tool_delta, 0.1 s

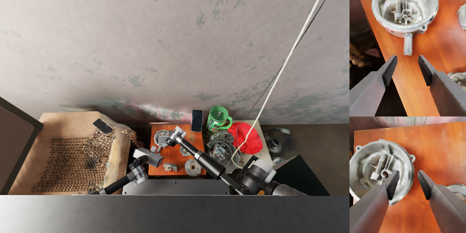R -32 931 398, -3 89 45, 100 4 -3, 30. L -127 938 303, 20 87 46, 91 0 -41, 34. Base. Camera 978, -1 85 52, 100 1 0

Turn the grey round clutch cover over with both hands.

R499500503 L501500503500500500501 B500500500
